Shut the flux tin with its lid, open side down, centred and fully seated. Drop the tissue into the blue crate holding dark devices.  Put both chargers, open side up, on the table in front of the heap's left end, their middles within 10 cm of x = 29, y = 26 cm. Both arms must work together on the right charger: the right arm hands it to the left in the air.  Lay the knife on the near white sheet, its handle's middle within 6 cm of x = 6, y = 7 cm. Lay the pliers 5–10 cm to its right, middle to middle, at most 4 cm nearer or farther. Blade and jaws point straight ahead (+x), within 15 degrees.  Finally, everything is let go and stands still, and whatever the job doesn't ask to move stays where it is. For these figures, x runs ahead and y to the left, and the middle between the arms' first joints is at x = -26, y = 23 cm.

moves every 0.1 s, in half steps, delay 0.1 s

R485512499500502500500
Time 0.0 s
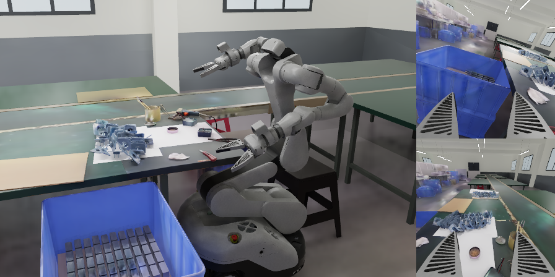C520 R485595768412536471468498595119e610616813 L516656617413536466455472585118e663615689

R473524498501504498500
R453540500501508496492
R439552499502512494493
R436558495502512494492
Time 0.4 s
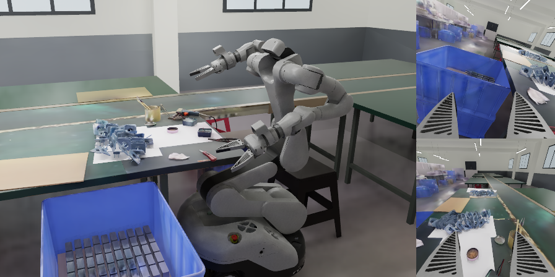C520 R477601768411537474472500596113e609615815 L516656617413536466455472585118e663615689

R436558494502510494500e450484550
R434558493502510494492e421496558
R432554488503508497495
R428556488501510496492
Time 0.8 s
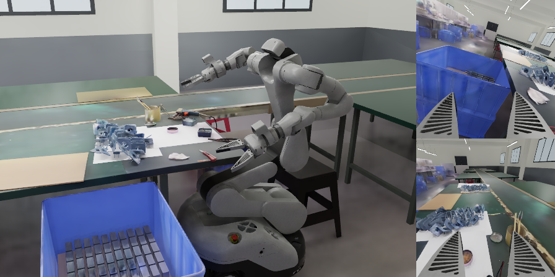C520 R464614767411541482481501598102e600612824 L516656617413536466455472585118e663615689

R422560491501510496495
R417560488501510496491
R414560490501512496494
R429544491503510499494e402478523
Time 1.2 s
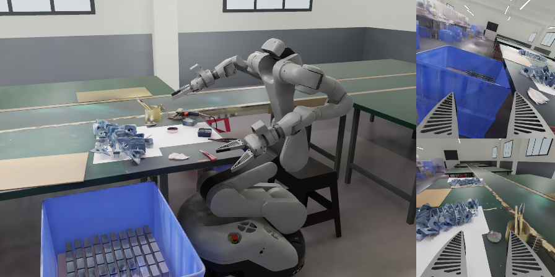C520 R447630766412547491491501600089e578612831 L516656617413536466455472585118e663615689

R443528494502506501500e429470519
R453536495501506498500
R453538500501506496500
R442542506501506498495
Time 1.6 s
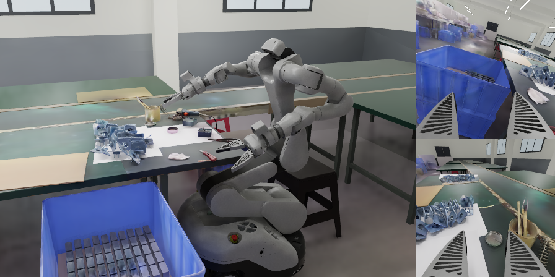C520 R438637766412548496495501600086e565610834 L516656617413536466455472585118e663615689

R433554514501508498495
R437556519500508500500e449482500
R440550523500506500500e458484499
R456554520501504498500
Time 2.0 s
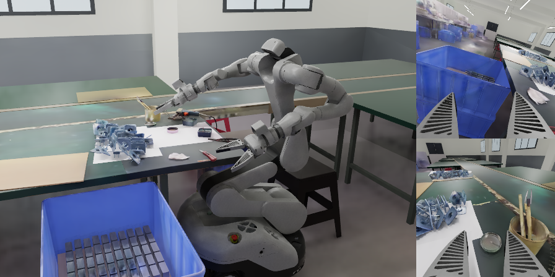C520 R425651770414550501502501600081e555608834 L516656617413536466455472585118e663615689

R462546516502504501500
R476526506
R487510501
R494502500
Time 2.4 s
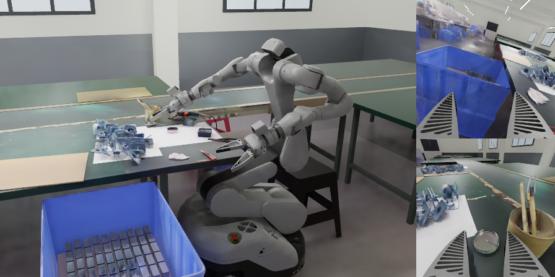C520 R421658772414551503503500600081e551607833 L516656617413536466455472585118e663615689

R496498499e501510496
R496496499e501510496
R496492500
R498494499
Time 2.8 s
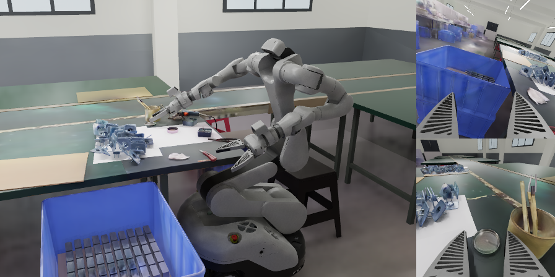C520 R421659772414551503504501600081e551608833 L516656617413536466455472585118e663615689

R498496499
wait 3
R498502499
R496506499499500497500
R496510499500500496500
R498514499500500494500
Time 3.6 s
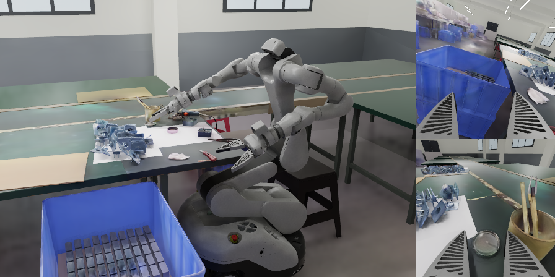C520 R420659772414550503503500600081e551608833 L516656617413536466455472585118e663615689

R498514499
R497512501500500496500e496514494
R498512499e496518494
R496508500498502495500
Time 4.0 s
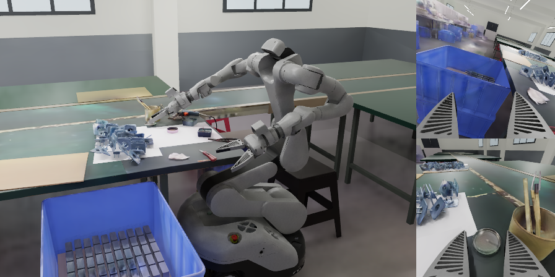C520 R419661772415553503503500600081e549608832 L516656617413536466455472585118e663615689

R498506499
R500508500
R501512503
R501516503e506518496
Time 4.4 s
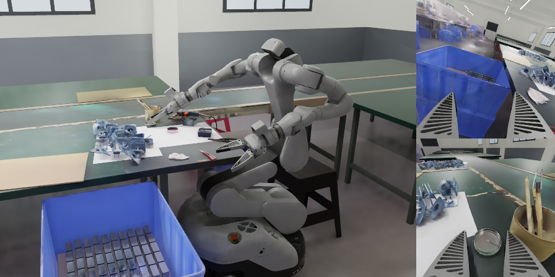C520 R419662772416554503503500600081e548609832 L516656617413536466455472585118e663615689

R500510500e507520494
R497502501
R497504501
R502508501
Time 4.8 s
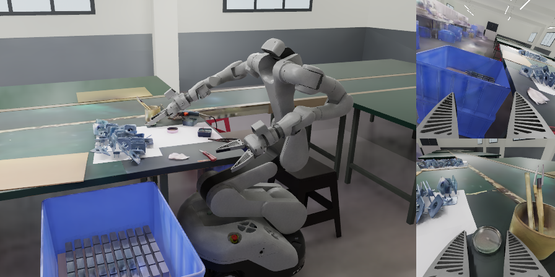C520 R419664772416555503503500600081e549612831 L516656617413536466455472585118e663615689

R499506502
R499510502e506516496
R499508502e507518494
R500500500
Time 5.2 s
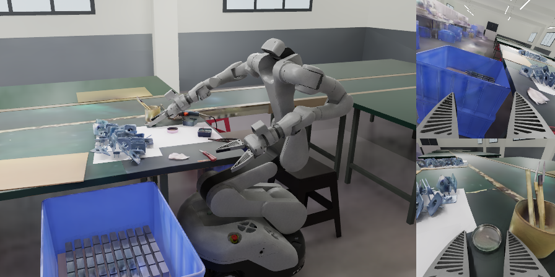C520 R419665772416555503503500600081e549613831 L516656617413536466455472585118e663615689

R500500500
hold
hold
R500502500500500500471
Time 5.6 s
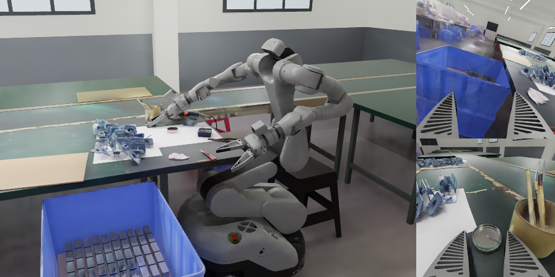C520 R419665772416555503504501600081e550614830 L516656617413536466455472585118e663615689

R500502500500500500471
R500500500500500500488
R500500500500500500490
R500500500500500500490
R500500500500500500490
R500464500
R500430500
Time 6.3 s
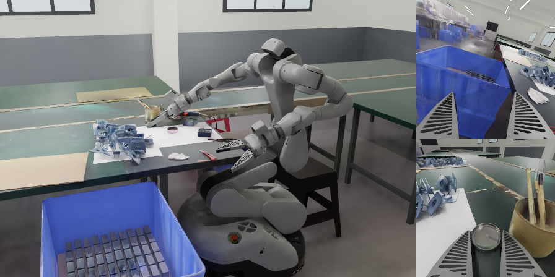C520 R419662772416554503504500600064e549614830 L516656617413536466455472585118e663615689

R505456498
R509496499
R506508500
R504506500
